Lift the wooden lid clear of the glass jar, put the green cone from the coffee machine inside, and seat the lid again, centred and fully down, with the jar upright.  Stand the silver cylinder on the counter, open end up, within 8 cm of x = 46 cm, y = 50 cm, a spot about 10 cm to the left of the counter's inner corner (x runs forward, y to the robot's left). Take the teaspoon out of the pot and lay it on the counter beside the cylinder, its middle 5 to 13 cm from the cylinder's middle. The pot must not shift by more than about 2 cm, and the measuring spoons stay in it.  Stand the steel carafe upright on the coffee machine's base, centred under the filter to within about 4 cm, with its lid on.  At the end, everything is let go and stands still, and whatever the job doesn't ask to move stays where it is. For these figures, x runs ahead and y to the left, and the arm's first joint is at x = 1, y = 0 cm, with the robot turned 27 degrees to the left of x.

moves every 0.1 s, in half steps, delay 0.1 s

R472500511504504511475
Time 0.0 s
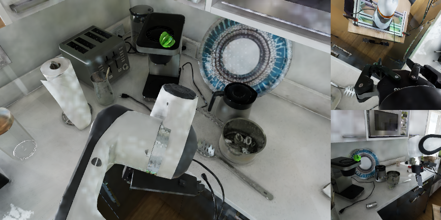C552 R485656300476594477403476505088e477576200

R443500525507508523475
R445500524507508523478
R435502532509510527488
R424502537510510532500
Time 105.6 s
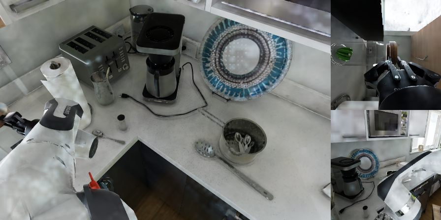C552 R359648358405500531501400500025e465579253

R503498495
R500506500
R499514503
R499514503
R499522503
R499526503
R499528503
R499528503
R499528503
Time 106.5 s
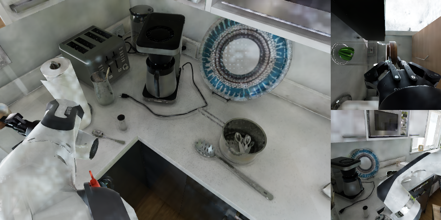C552 R359650358405500531500400500025e464579254

R498528501
R498522501
R498516501
R499512498
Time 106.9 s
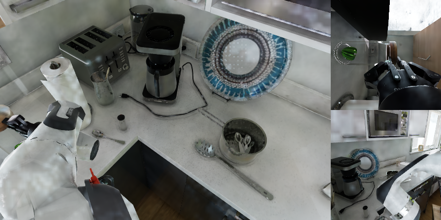C552 R359652359405501532499400500025e464580255

R499512498
R499512498
R499512498
R499512498
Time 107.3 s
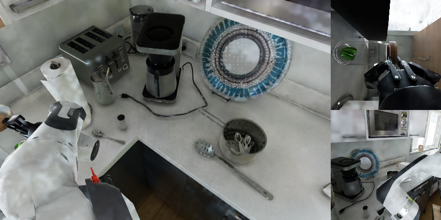C552 R359653359405499531501400500025e464580256

R499510498
R499510498
R500506500
hold
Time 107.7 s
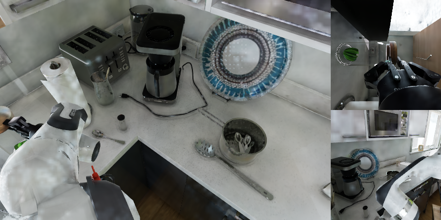C552 R358654358405499531501400500025e464581257

hold
hold
hold
hold
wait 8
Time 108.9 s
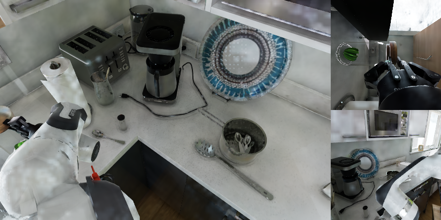C552 R358654359405499531501400500025e464581257

hold
R501498497498498501515
R501498497498498501515
R501498497498498501515
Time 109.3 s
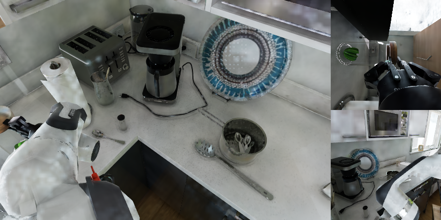C552 R359654359405500531500400500033e464581257

R501498497498500501507
R525494488
R546494481
R561494474
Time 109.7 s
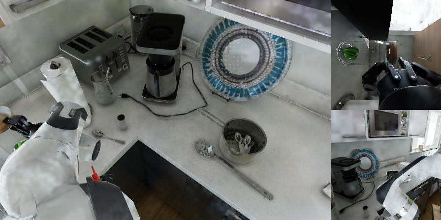C552 R360654359405500532500400500040e464580256

R552494473
R549492469
R543492469
R541494470
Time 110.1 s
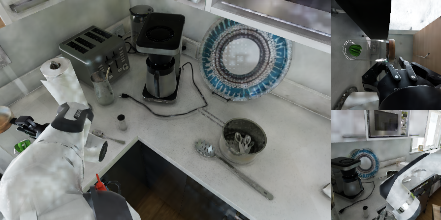C552 R367654358405502532498400501040e466578252

R538494473
R534494474
R530494476499496504500
R528494476499496504500
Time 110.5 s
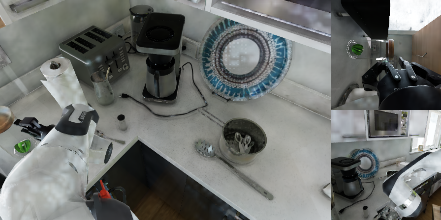C552 R371653356405502532498400501040e468577250

R527492479499496504500
R525494479500498506500
R519494481500498506500
R515496482
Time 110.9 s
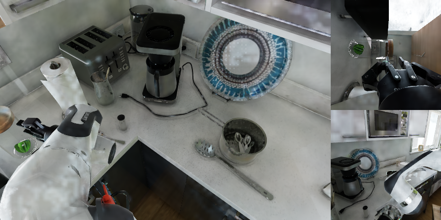C552 R374653355405502532498400501040e469577248

R510496484
R508496487
R508496487
R508496487
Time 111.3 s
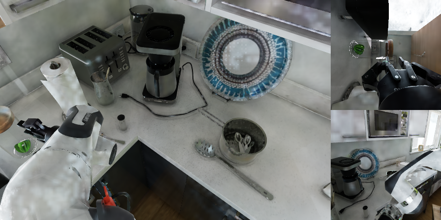C552 R374653354405501532499400501040e469577248

R507496489
R506498492
R501498496
R499498496
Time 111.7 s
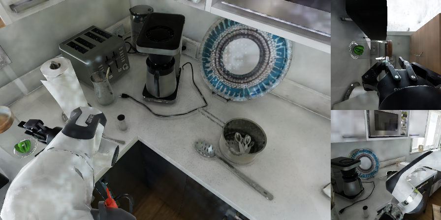C552 R376652353405500531501400501040e469576247

hold
hold
hold
hold
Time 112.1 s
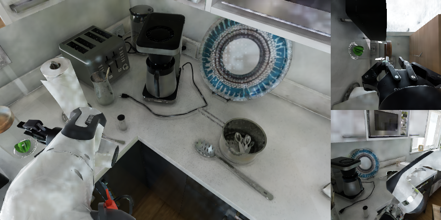C552 R375652353405499531501400501040e469576247

hold
hold
hold
hold
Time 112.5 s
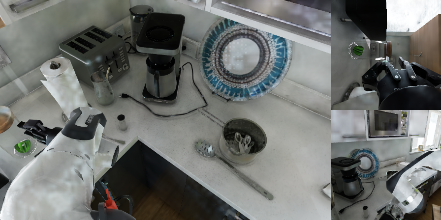C552 R375652353405500531501400501040e469576247

hold
hold
hold
hold
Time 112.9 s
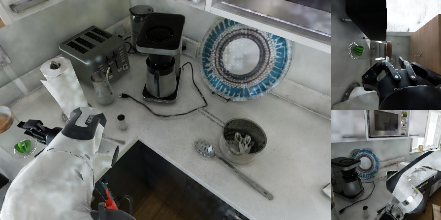C552 R375652353405500531501400501040e469576247

hold
hold
hold
hold
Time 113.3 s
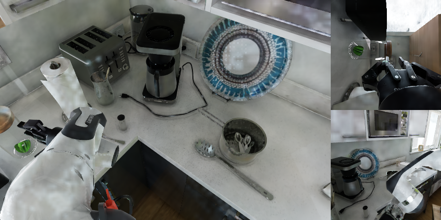C552 R375652353405500531501400501040e469576247

done
